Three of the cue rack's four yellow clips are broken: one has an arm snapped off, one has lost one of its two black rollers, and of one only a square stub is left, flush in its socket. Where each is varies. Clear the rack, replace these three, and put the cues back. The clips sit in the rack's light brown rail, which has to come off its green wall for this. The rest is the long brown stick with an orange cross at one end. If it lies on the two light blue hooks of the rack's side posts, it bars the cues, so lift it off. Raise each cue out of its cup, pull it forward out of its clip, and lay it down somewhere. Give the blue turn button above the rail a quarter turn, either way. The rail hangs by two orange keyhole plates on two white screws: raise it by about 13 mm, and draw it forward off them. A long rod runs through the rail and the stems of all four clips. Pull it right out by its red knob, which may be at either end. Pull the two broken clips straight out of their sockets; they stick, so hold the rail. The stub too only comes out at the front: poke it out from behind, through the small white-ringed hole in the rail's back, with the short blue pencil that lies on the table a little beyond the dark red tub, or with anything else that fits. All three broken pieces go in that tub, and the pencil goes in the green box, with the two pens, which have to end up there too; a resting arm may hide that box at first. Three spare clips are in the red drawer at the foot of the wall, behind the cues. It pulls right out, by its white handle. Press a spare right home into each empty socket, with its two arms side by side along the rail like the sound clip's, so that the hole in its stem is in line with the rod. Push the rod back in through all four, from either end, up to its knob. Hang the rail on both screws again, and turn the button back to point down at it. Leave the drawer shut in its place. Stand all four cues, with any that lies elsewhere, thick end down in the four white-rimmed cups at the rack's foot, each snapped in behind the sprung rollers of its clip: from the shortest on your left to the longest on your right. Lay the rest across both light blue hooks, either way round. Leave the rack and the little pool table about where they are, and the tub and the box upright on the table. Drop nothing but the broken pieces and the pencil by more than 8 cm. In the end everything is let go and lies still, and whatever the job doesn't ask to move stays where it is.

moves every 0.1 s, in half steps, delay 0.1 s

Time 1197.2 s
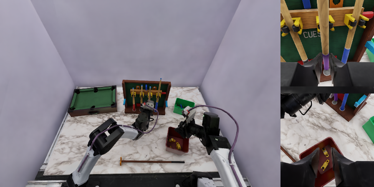C547 R554668343440547565574501567031 L518677396521486597598501479014

L502498494
hold
hold
L500518497486500507490
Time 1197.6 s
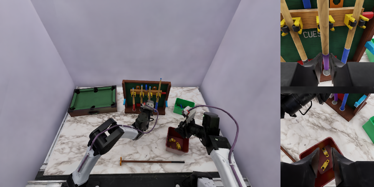C547 R554668343440547565574501567031 L518677396521486597598501479014

L502534494477502511490
L502544494470502513490
L501510496483502507490
L501478498497500500490
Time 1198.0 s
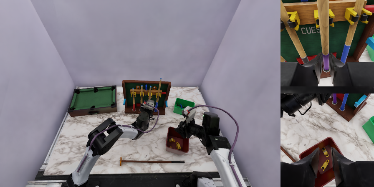C547 R554668343440547565574501567031 L518680396522494597598502478014

L503472500
L502474501
L502478501
L502480501
